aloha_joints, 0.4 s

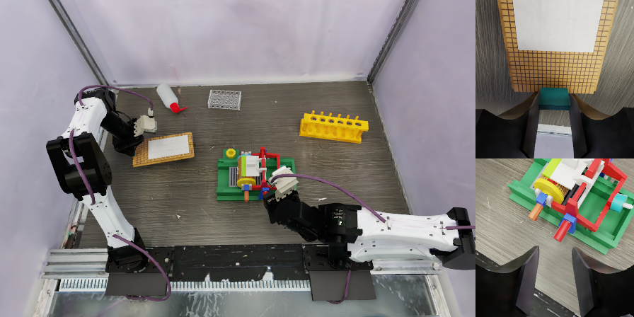R joints 79 43 34 -32 41 30, 136 -107 164, 74 44 -51, 51 -86 -1, 40. L joints 13 113 94 -72 19 91, 364 363 101, 4 -32 -95, -98 -20 3, 34. Camera -171 -29 950, 50 2 -87, -1 -100 -3
[0.219, 1.976, 1.635, -1.263, 0.331, 1.586, 0.39, 1.378, 0.748, 0.589, -0.562, 0.715, 0.522, 0.46]

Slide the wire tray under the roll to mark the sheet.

[0.090, 1.740, 1.375, -1.193, 0.339, 1.543, 0.22, 1.378, 0.748, 0.589, -0.562, 0.715, 0.522, 0.46]
